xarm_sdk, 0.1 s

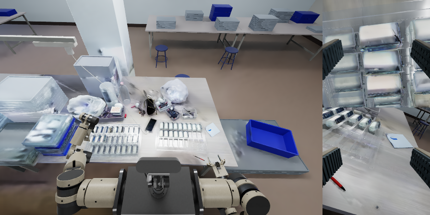R 292 -439 122, 94 2 -34, 13 -95 29, 76. L 463 611 118, 1 20 -98, 100 -9 -1, 76. Camera -104 0 1184, 65 -1 -76, 0 -100 2
right.set_servo_cartesian([291.7, -438.6, 121.8, 139.4, -63.4, 45.3])
right.set_gripper_position(850)
left.set_servo_cartesian([463.3, 610.7, 117.5, -179.5, -11.3, 85.0])
left.set_gripper_position(850)

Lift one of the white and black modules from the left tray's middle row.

left.set_servo_cartesian([468.6, 624.9, 101.6, -180.1, -11.8, 90.3])
